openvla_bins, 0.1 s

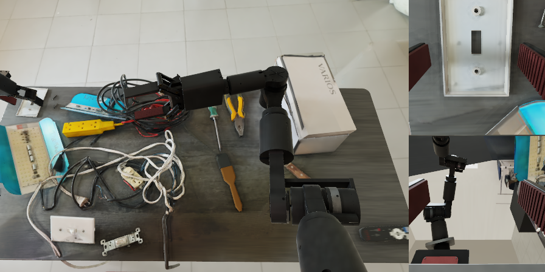R -172 -70 618, -97 21 -10, 0 45 89, 84. L -587 -111 891, 1 22 98, 100 6 -3, 82. Camera 764, 0 -45 -89

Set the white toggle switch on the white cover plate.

128 128 128 128 128 128 255 128 122 111 128 128 129 244
